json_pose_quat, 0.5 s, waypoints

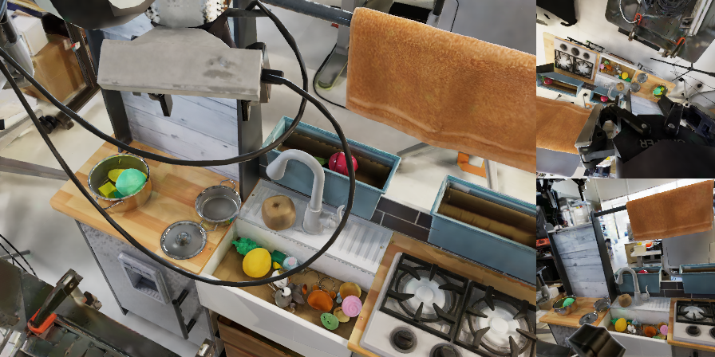R 501 -63 507, 13 6 -99, -41 91 0, 89. Camera 150 -336 921, 56 31 -77, 48 -88 0
{"arm": {"position": [0.501, -0.063, 0.507], "rotation": [0.072, -0.206, 0.976, 0.017], "gripper": 0.089}}

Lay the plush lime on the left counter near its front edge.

{"arm": {"position": [0.616, 0.056, 0.385], "rotation": [0.032, -0.460, 0.887, -0.023]}}
